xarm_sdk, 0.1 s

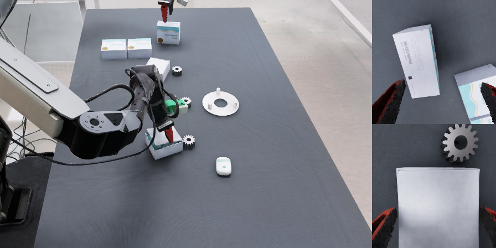R 427 -207 65, 24 2 -97, 32 -94 7, 77. L 497 408 144, 1 -3 -100, -39 -92 3, 76. Camera 369 -921 820, 12 70 -71, 99 -14 4
right.set_servo_cartesian([426.9, -207.2, 65.5, 176.1, -13.5, 19.8])
right.set_gripper_position(655)
left.set_servo_cartesian([496.7, 408.2, 143.7, 178.5, -1.0, -22.9])
left.set_gripper_position(650)

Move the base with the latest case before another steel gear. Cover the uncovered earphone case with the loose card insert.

right.set_gripper_position(600)
left.set_servo_cartesian([502.5, 431.4, 142.0, 179.9, -0.5, -14.0])
left.set_gripper_position(646)
